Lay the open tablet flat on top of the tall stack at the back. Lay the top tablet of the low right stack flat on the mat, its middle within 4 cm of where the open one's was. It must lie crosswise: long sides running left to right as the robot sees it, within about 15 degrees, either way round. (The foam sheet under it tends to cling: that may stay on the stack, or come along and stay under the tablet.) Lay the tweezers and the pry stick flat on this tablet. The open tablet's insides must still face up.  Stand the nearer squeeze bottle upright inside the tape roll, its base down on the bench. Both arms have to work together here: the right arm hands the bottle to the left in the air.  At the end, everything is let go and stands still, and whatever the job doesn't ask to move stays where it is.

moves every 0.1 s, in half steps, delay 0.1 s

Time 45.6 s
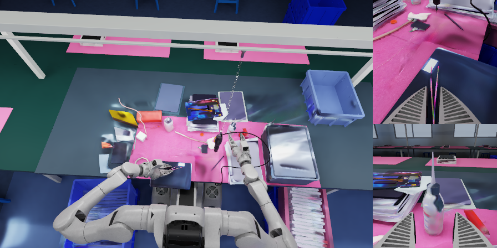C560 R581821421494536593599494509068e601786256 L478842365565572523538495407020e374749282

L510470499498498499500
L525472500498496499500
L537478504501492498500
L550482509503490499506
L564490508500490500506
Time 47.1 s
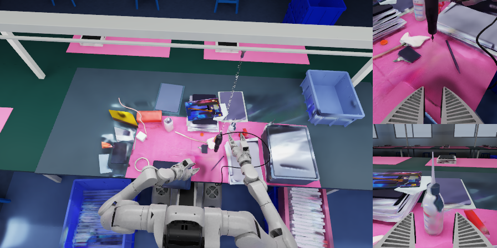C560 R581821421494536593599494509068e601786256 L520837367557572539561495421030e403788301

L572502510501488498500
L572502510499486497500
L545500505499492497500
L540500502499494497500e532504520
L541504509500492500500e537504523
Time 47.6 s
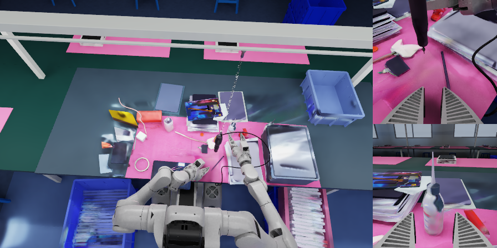C560 R581821421494536593599494509068e601786256 L536838368553572544568495427030e422797305

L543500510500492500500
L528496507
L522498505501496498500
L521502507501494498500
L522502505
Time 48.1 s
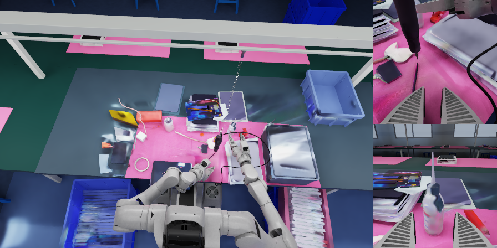C560 R581821421494536593599494509068e601786256 L543839369552572547571495430030e429798307

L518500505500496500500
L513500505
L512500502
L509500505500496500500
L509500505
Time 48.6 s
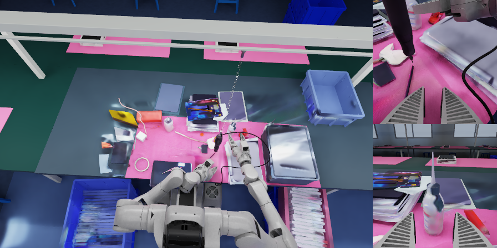C560 R581821421494536593599494509068e601786256 L547839370551572548573494432030e433799307

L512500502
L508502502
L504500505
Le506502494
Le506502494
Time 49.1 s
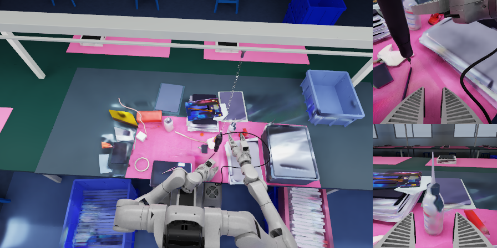C560 R581821421494536593599494509068e601786256 L548839370550572548573494432030e435799307

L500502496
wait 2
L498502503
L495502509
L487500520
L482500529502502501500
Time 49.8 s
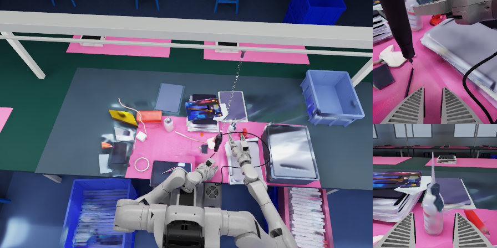C560 R581821421494536593599494509068e601786256 L548839371550572548573494432030e435799308

L480502532
L479502534502502501500
L483500530500502500500
L491498520
L493498517
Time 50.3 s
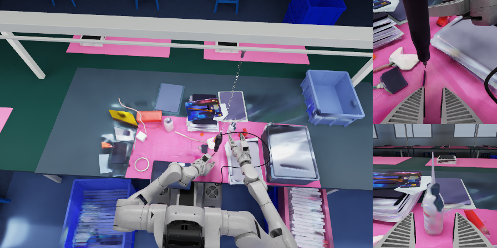C560 R581821421494536593599494509068e601786256 L543839378551572548572495431030e430796312

L492500514500502500500e482484524
L491500516e477482529
L488498521
L493498517
L498498508
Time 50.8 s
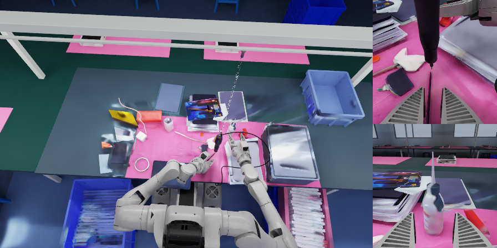C560 R581821421494536593599494509068e601786256 L541840381551572547572496430030e426793317

L497498510500502500500e487486520
L496498511e481482526
L493496517
L496498511
L500498504
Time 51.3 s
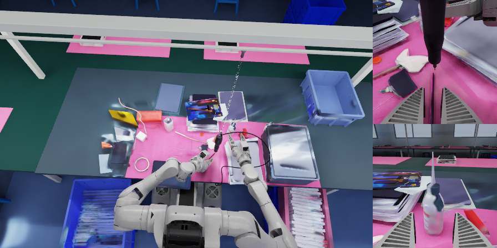C560 R581821421494536593599494509068e601786256 L540840383551572547571496429030e424791320

hold
hold
L501502503
L503506502
L501510503501500498492
L500510504501500498492e484488512
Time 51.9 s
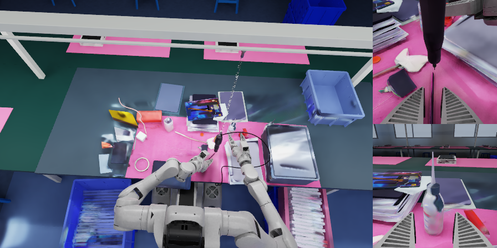C560 R581821421494536593599494509068e601786256 L541841383552572547571495429028e424791320

L500508504e488488514
L498506508
L497508505
L498510503
L498506503
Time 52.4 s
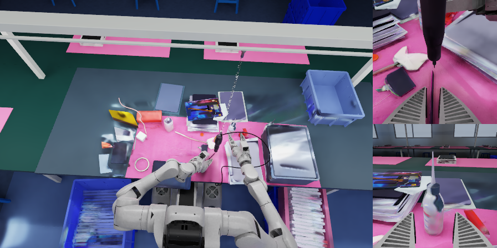C560 R581821421494536593599494509068e601786256 L541843383552572547571495429022e421789321

L498506503500500500494
L501508503500500500494
L500506504500500500494
L498504503
L498502503
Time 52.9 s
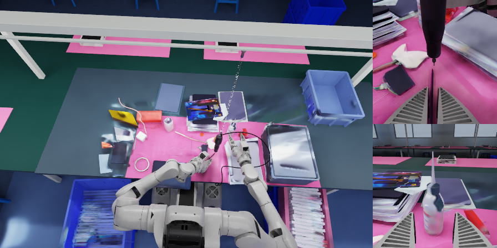C560 R581821421494536593599494509068e601786256 L541845383552572546570494429014e421789322

hold
L501502503e495494509
L501502503e495494509
L497502505
hold
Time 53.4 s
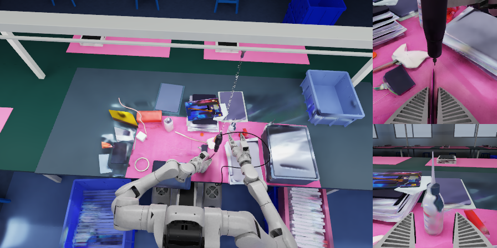C560 R581821421494536593599494509068e601786256 L541845383552572546570495429014e420788322

L500504500
L500504500
L500504500
L500506500
L500506500
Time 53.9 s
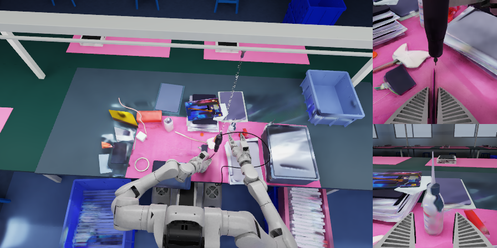C560 R581821421494536593599494509068e601786256 L541846383552572546570494429014e420788322

hold
L500500500
hold
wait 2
L500500500500500500486
L500500500500500500486
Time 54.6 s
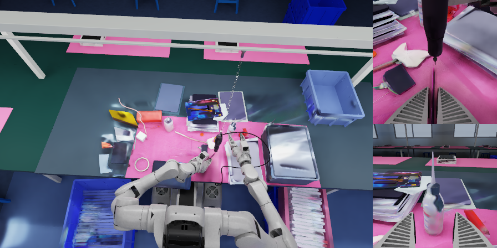C560 R581821421494536593599494509068e601786256 L541846383552572546570495429009e420788322

hold
hold
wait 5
L500500500500500500514
L500500500500500500510
L500500500500500500507
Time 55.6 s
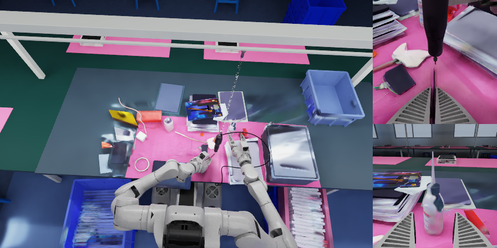C560 R581821421494536593599494509068e601786256 L541846383552572546570495429009e420788323

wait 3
L500502500
hold
L500502500500500500487
L500502500500500500487
hold
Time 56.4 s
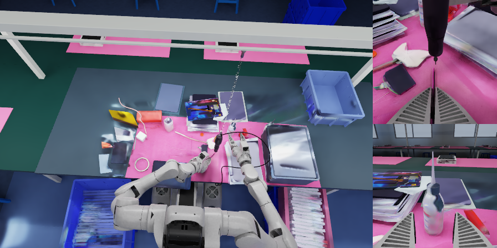C560 R581821421494536593599494509068e601786256 L541846383552572546571495429004e420788322

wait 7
L498498499
L496494495
L491492491
L484490480
L476488473499504502497
L467488465499506502497
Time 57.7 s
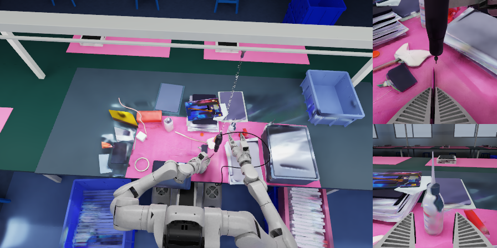C560 R581821421494536593599494509068e601786256 L539844381552571546570495429003e417788321

L458488460499506502497
L452490455499508502497
L448488457499510502497
L446490458499512502497e423450487
L442494461499514502497e417436488
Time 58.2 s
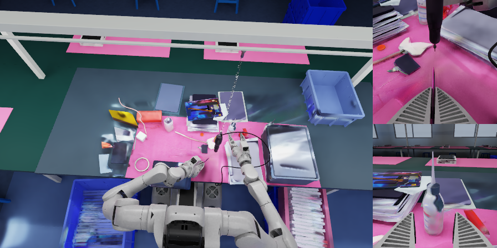C560 R581821421494536593599494509068e601786256 L528840372555572542565494424003e404782316

L437494469502514501497
L433496472502512501497
L432502469499512502497
L431504471499512502497
L431504471499512502497
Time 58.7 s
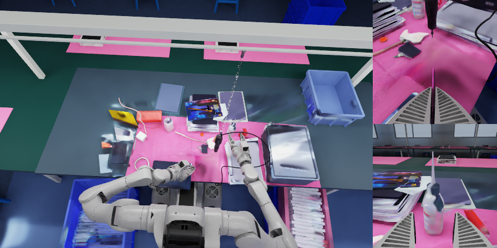C560 R581821421494536593599494509068e601786256 L513839365560572536556494417003e385763310

L431506468499514502497
L435506468501514503497
L440506471501510503497e476400473
L458504477499508502497e488428480
L467520465495506502497
